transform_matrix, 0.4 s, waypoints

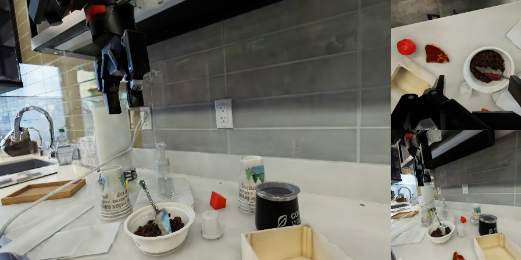R 11 -292 290, -10 -1 -100, 99 -3 -10, 80. Camera -317 -127 281, 71 -70 -9, -70 -71 -7
matrix: 0.032 0.995 -0.097 0.011 0.999 -0.033 -0.007 -0.292 -0.010 -0.096 -0.995 0.290; gripper: 0.080

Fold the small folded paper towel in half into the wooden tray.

matrix: -0.446 0.894 -0.035 0.129 0.895 0.445 -0.034 -0.243 -0.015 -0.046 -0.999 0.224; gripper: 0.060
